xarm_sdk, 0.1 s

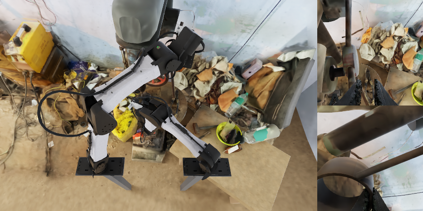R 450 51 390, 99 -12 -3, -3 -44 90, 6. L 371 -114 827, 79 -22 -58, -27 -96 -1, 16. Camera -169 -23 1338, 51 0 -86, 1 -100 0
right.set_servo_cartesian([449.7, 51.4, 390.4, 91.6, -26.4, 82.6])
right.set_gripper_position(52)
left.set_servo_cartesian([371.4, -114.5, 827.4, -179.1, -54.8, -16.6])
left.set_gripper_position(147)

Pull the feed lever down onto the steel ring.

right.set_servo_cartesian([445.6, 61.9, 378.8, 92.2, -24.9, 82.3])
right.set_gripper_position(0)
left.set_servo_cartesian([371.3, -114.5, 827.2, -179.1, -54.8, -16.6])
left.set_gripper_position(141)
